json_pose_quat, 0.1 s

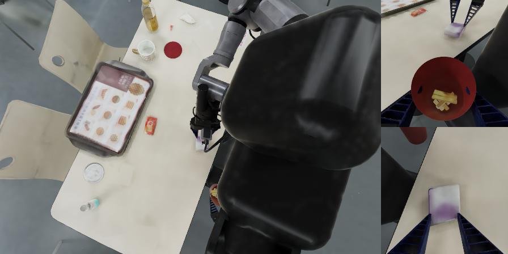R 152 -17 35, -20 54 -82, 94 35 0, 47. L -5 175 57, 65 -55 -53, -64 -77 0, 78. Camera 161 97 928, 7 -15 -99, -92 -40 0
{"right": {"position": [0.152, -0.017, 0.035], "rotation": [0.246, -0.545, -0.783, -0.174], "gripper": 0.047}, "left": {"position": [-0.005, 0.175, 0.057], "rotation": [0.166, 0.820, -0.300, 0.458], "gripper": 0.078}}

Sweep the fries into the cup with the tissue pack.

{"right": {"position": [0.151, -0.018, 0.026], "rotation": [0.246, -0.546, -0.782, -0.172], "gripper": 0.036}, "left": {"position": [-0.004, 0.176, 0.084], "rotation": [0.167, 0.820, -0.297, 0.460], "gripper": 0.076}}
